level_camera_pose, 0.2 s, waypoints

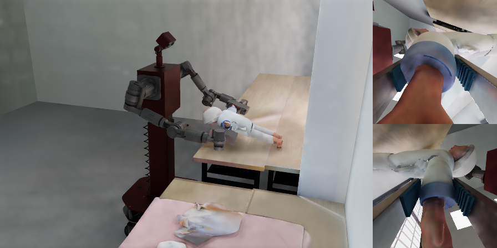R 223 716 1915, 22 1 98, -94 -27 21, 46. L 300 736 2261, -41 -5 -91, 87 29 -40, 58. Base. Camera 888, 0 34 94, 100 0 0
R556679729522501598406473521046 L575684815459495409587529460058 B500500500

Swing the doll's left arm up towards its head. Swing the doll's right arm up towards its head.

R555687729521507598404482522005 L575691815458503409589522460019
